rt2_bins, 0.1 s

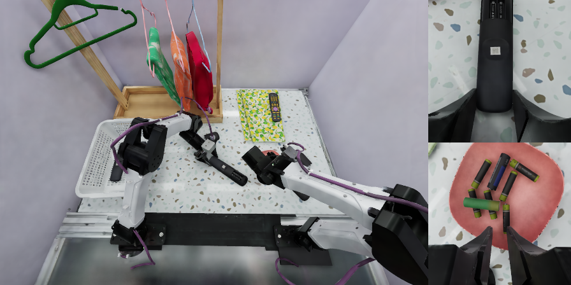R 254 -195 51, 52 -41 -75, -71 -69 -11, 17. L 303 31 19, -51 -75 -43, -83 55 2, 46. Camera 29 26 703, 47 0 -88, 1 -100 0

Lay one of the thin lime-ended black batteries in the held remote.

0 128 128 126 127 129 128 205 128 128 128 128 128 128 254
